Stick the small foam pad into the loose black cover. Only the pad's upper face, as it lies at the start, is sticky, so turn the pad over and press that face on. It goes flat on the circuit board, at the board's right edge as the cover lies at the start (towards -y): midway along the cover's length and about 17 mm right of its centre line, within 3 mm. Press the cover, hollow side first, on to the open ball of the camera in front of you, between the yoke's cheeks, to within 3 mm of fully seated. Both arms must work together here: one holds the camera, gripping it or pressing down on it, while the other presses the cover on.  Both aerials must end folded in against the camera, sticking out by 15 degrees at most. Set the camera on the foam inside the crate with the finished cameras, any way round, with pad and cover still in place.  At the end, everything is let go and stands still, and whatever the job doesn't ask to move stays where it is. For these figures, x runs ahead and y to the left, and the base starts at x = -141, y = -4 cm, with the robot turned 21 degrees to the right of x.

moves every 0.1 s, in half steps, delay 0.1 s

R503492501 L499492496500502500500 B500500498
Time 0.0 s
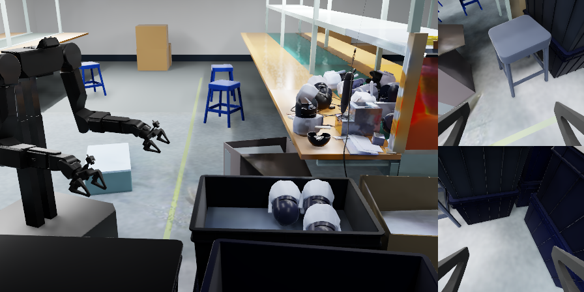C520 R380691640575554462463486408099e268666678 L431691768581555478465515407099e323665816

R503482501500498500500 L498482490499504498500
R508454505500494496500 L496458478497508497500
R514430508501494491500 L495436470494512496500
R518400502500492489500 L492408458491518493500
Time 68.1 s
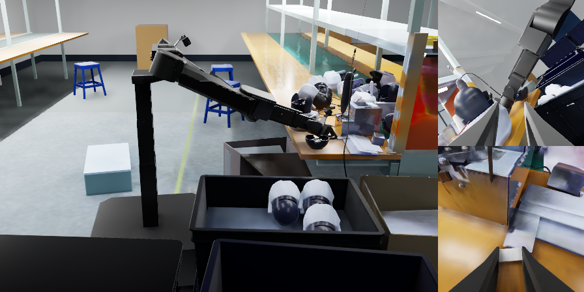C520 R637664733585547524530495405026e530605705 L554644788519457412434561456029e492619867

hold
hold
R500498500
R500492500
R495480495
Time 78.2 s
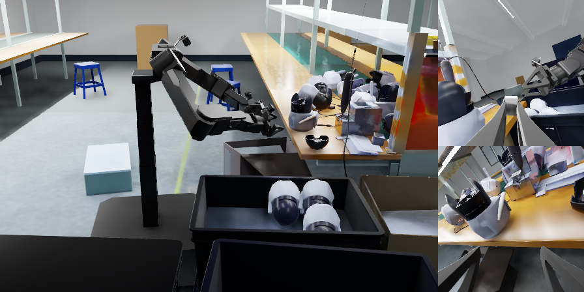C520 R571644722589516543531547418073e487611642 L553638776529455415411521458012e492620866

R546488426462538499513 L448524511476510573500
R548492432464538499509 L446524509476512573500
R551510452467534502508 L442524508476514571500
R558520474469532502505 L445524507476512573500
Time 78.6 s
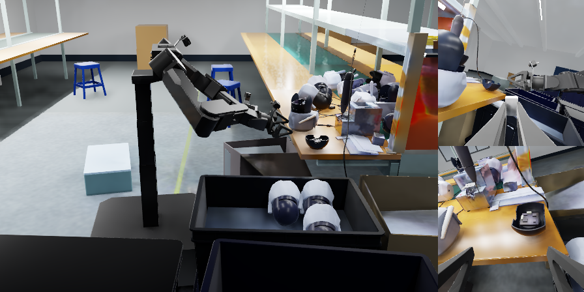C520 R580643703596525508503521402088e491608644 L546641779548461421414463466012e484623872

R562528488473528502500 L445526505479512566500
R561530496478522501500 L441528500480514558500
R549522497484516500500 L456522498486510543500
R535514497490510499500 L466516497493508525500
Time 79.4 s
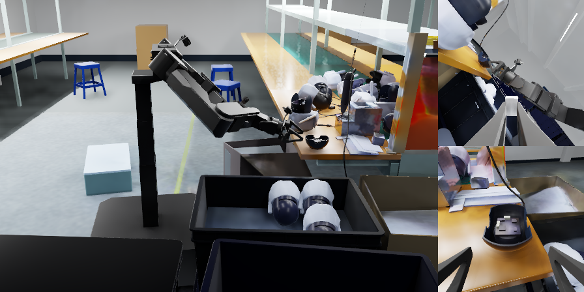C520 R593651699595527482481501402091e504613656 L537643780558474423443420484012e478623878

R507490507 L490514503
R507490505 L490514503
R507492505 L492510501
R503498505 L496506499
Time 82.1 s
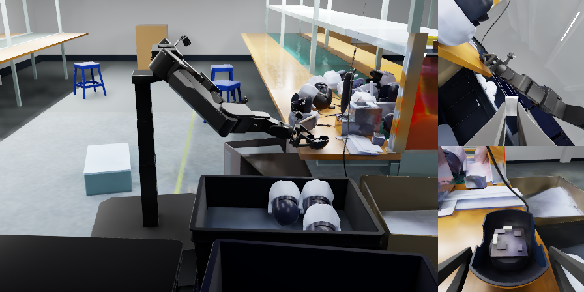C520 R604656698595527482481500402091e509614662 L536645780558475423444419484012e477623878

R502500500500500500480
R500502498500500502489
hold
hold
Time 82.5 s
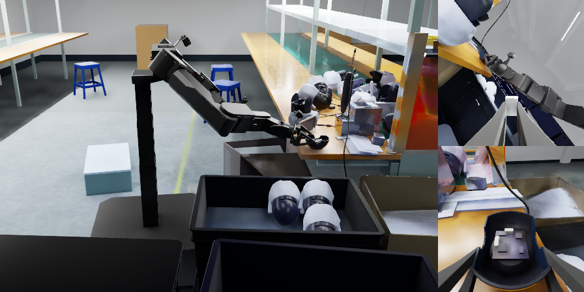C520 R605655698595527482481501402070e509614662 L536645780558475423444419484012e477623878

hold
R498502500500500500496
hold
hold
hold
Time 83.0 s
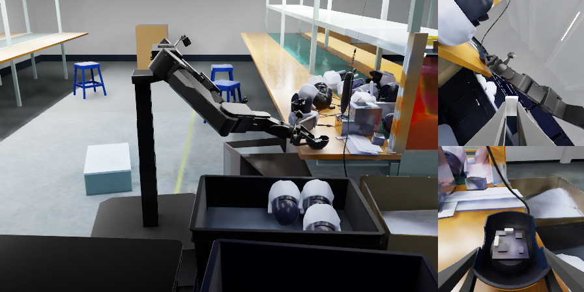C520 R605655698595527482481500402069e509614662 L536645780558475423444419484012e477623878

hold
R500502498500500500489
R500504498500500500489
R500504498500500500489
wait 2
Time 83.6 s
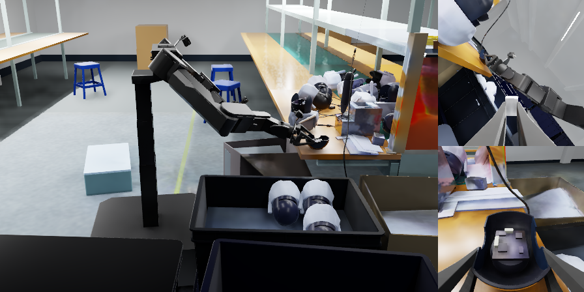C520 R605655698595527482481500402068e509613662 L536645780558475423444419484012e477623878

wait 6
R498496500
R498490500
R490476501
R484460502
R464446513491498493490
R450440526484496488490
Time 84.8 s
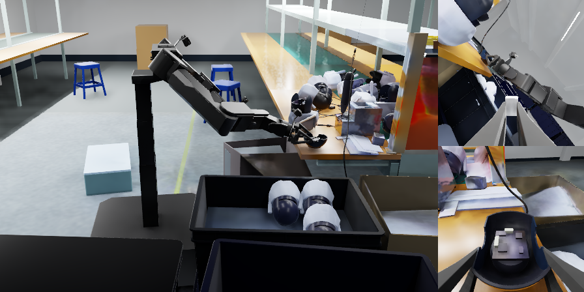C520 R602652697594528480479499402068e508612661 L536645780558475423444419484012e477623878

R429458559474490482490
R417472574466488479490
R411492589463488479490
R410500601459486478490
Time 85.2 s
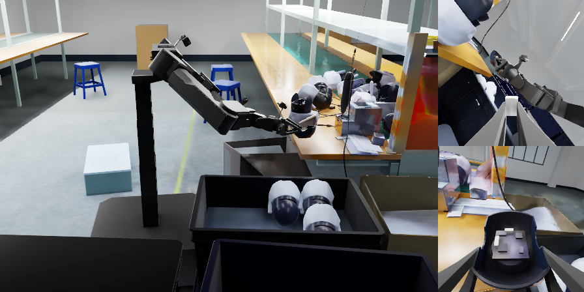C520 R588644702596510475477479405068e509612661 L536645780558475423444419484012e477623878

R422502611459484478490
R436494600455484474490
R443510567445494470490e481574538
R446538555433500471490e465578523
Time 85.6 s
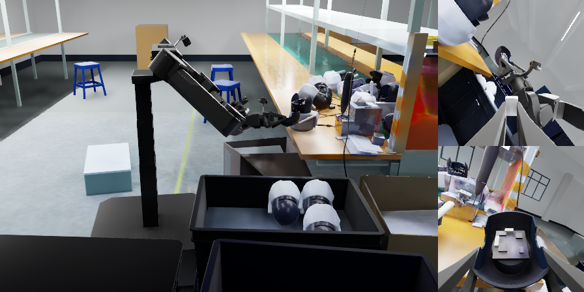C520 R575637720598485485480459411068e512619670 L536645780558475423444419484012e477623878

R457538561430498468490e457576516
R473530547440502470490
R483510536446502468490
R486502541448500469490
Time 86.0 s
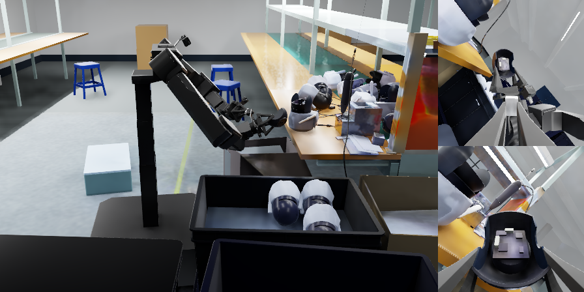C520 R565642735590457506468425442068e505631672 L536645780558475423444419484012e477623878

R486500546448498469490 L505500495
R481502548450498469490e486514496 L510500487
R480506542455498474490e487512494 L520494472
R483506534463498479490 L530486460
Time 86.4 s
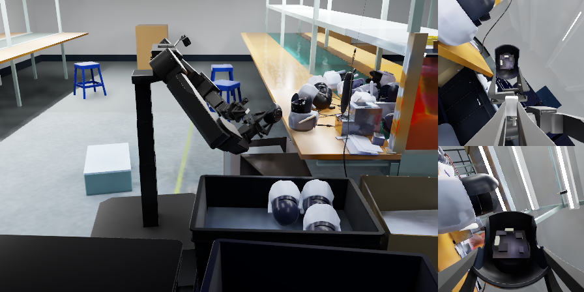C520 R561641745578443527450418471068e503632672 L537646779559477423446418482012e478623877

R489498525474498484490 L536478444498504500500
R496494514484500488490 L546472446
R497494506493500493490 L551472448503502496500
R503496496 L550474446
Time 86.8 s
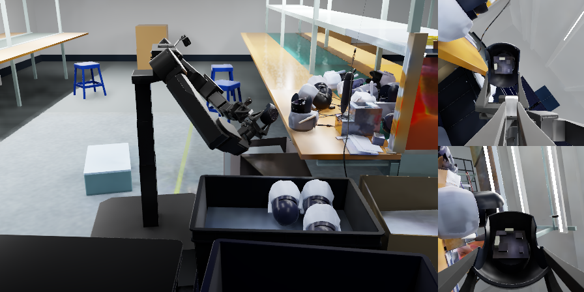C520 R558643750573443537445419482068e502633672 L541644771558478422447417484012e483624872

R503494494 L550472446
R503494494 L550472446
R503494494 L545476452500500498500
R503494494 L542476457
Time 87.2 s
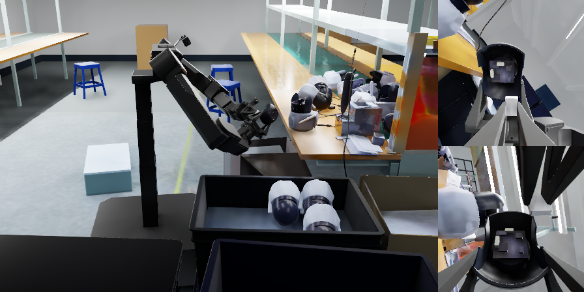C520 R558643750573442537445419483068e502633671 L548642760558480421448416483012e490625864

R503496494 L534476470
R501496496 L529478478
L522482489
L519482493
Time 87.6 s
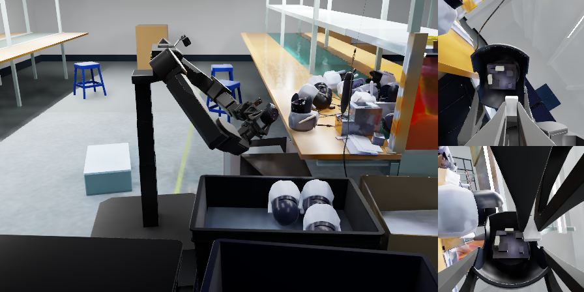C520 R559642749573442537444419483068e502632671 L551641756557481420448416483012e493624860

L515482494
L515482494
L513482494
L513480494
L511484493
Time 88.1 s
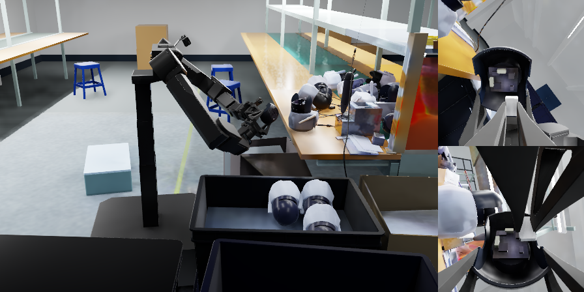C520 R559642749573442537444419483068e502632671 L552640756557480421447417483012e494624860

L506494497
hold
hold
hold
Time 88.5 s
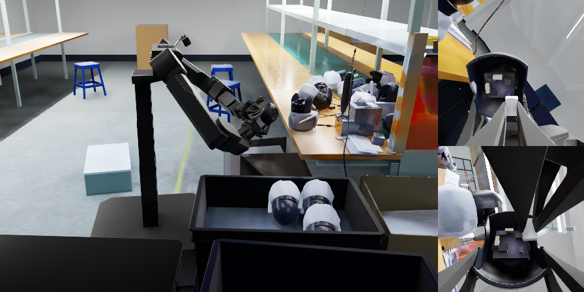C520 R559642749573442537444419483068e502632671 L553639755557479421447417483012e495624859

L505498497
L511496493
L516492488502500500500
L518492486
L511494491
L509498491
